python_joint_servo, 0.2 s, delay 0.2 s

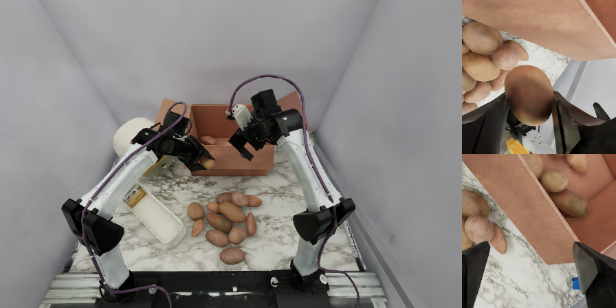R joints 20 107 128 -73 -10 -32, 404 -151 315, 52 37 -77, 76 -62 20, 91. L joints -29 110 116 -61 15 -71, 374 14 261, 35 -48 -81, 49 -64 59, 45. Camera -59 -59 851, 62 -3 -78, -5 -100 0
right.servo_j([0.354, 1.861, 2.231, -1.276, -0.168, -0.561])
right.gripper.move(0.091)
left.servo_j([-0.513, 1.924, 2.017, -1.067, 0.264, -1.243])
left.gripper.move(0.045)

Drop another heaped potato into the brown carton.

right.servo_j([0.457, 1.750, 1.926, -1.341, -0.210, -0.805])
right.gripper.move(0.092)
left.servo_j([-0.477, 1.976, 2.176, -1.073, 0.310, -1.136])
left.gripper.move(0.000)
